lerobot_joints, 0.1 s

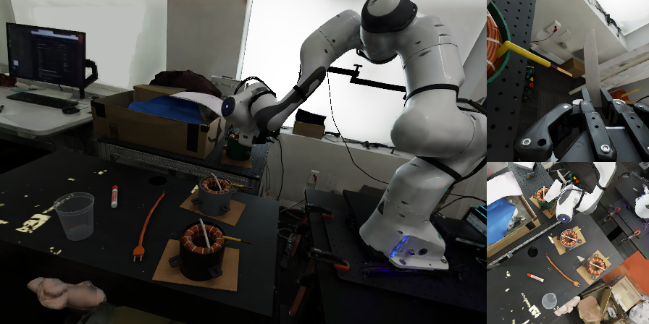R joints -69 40 46 -117 -85 88 -85, 355 -429 221, -53 -70 -47, -69 4 72, 19. Camera 406 577 572, 6 -90 -44, -98 -14 16
{"j1.pos": -69.3, "j2.pos": 40.4, "j3.pos": 45.6, "j4.pos": -117.1, "j5.pos": -84.7, "j6.pos": 87.9, "j7.pos": -85.4, "grip.pos": 21}

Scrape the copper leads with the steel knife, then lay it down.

{"j1.pos": -71.4, "j2.pos": 37.6, "j3.pos": 46.8, "j4.pos": -118.0, "j5.pos": -82.5, "j6.pos": 89.1, "j7.pos": -81.4, "grip.pos": 0}
